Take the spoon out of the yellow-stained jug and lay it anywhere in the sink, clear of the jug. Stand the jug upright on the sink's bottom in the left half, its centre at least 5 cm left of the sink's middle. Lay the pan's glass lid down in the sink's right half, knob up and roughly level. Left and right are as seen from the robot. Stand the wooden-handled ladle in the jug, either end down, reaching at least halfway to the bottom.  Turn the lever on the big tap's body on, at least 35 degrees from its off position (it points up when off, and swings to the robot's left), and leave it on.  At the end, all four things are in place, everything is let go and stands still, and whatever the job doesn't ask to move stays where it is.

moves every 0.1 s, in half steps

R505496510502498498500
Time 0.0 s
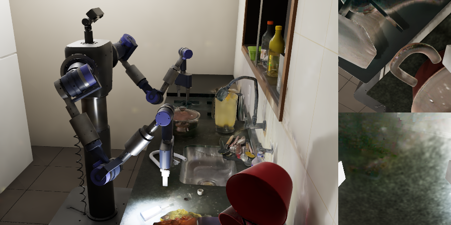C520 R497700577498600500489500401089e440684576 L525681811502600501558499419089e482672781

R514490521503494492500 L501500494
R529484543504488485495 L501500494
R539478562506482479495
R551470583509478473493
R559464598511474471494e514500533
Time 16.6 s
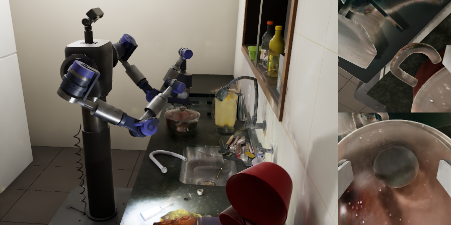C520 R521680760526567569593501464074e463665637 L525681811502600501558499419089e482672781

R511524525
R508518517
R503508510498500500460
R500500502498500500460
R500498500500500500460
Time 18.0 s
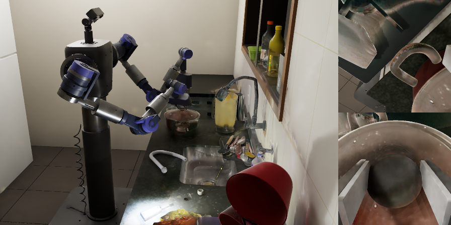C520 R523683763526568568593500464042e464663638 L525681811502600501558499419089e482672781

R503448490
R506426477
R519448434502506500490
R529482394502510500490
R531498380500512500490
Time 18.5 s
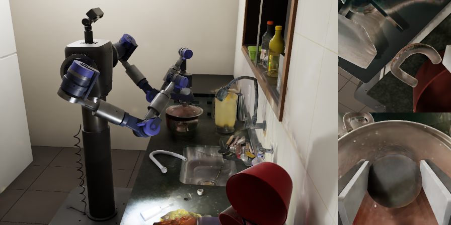C520 R526671750529568567592500461042e468663631 L525681811502600501558499419089e482672781

R533504378500512500490 Le501496488
R531506378500512500490 Le500494486
R529512376500512500490
R529514378500512500490e478534428 L506492495500498500500
R527518378500512500490e472532431 L509482489500496500500
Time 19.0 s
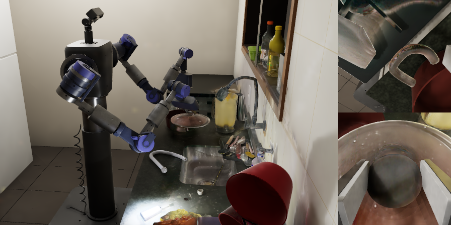C520 R534674714536568563586501450042e464673608 L526680810502600501559499419089e483670779

R525522379500514500490 L521460476500490500488
R525522379500514500490 L532442464500486500488
R523524379500514500490 L545424451500482500484
R523524379500514500490 L552410442500478500487
R523526379500512500490 L557408435498478498485
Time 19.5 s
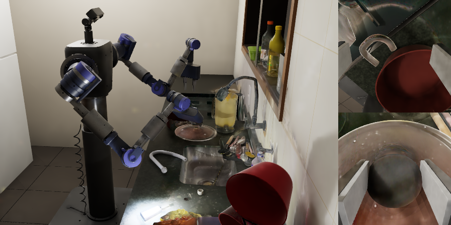C520 R540680682544568558579501439042e456679587 L537662798501600501572500431063e494654771

R523524379500512500490 L559416433498478500488e535402436
R523524377500514500490e455514439 L566430426500478500489e523404435
R523524379500514500490e454512445 L571440418500478498491
R523524379500514500490 L575456413500478500494
R523524379500514500490 L579470411500478500500
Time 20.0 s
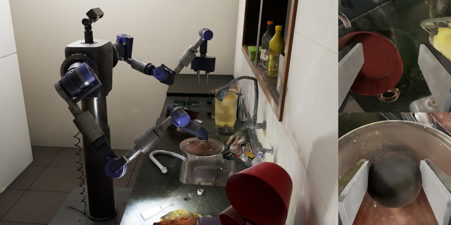C520 R545685652550568553572501431042e446681571 L554648780501600501586500449046e500633757

R523524379500514500490 L579484409498480500500
R521524379498512500490 L578492407498480500500
R519520395500510500490 L568494420500484500500e516452498
R516516408500510500490e468498469 L557496433502488500500e519460508
R511510438500508500490e480500486 L540496457500492498500
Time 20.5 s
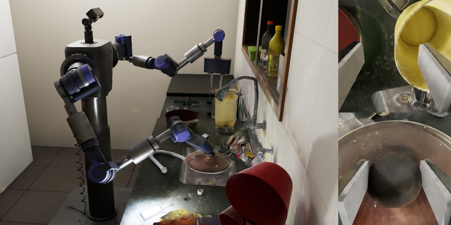C520 R550691621556569547564501423042e436679557 L574646756500600500594500467045e503618754

R506506465 L523496473500496498500
R502502486 L511496487
R502500496 L504496496
hold
hold
hold
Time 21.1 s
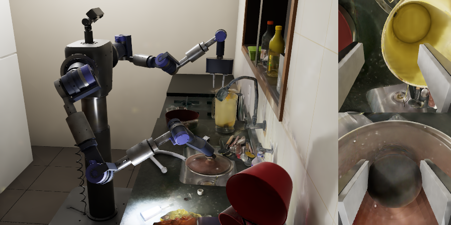C520 R551692618556569546563501422042e434679555 L576646754500600500595500468045e504615754

hold
hold
hold
R502512498
R504526498
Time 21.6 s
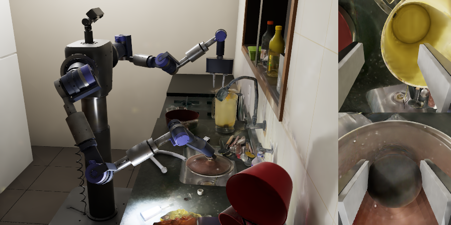C520 R551694618556568546563500422042e433680556 L576646754500600500595500468045e504615754

R504550498
R502570498
R500580498
R498582500
R498576502
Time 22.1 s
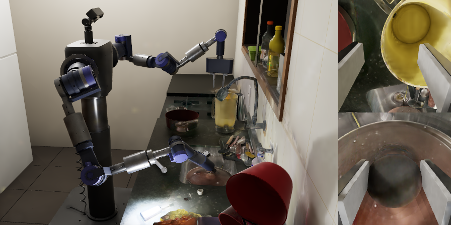C520 R552713617556568546563500423042e427683558 L576646754500600500595500468045e504615754

R498574500
R498552500
R498534502e488510517
R500524502e492508515
R498522502
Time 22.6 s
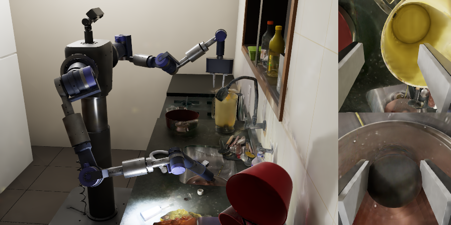C520 R551724618556568547564501423042e423685561 L576646754500600500595500468045e504615754

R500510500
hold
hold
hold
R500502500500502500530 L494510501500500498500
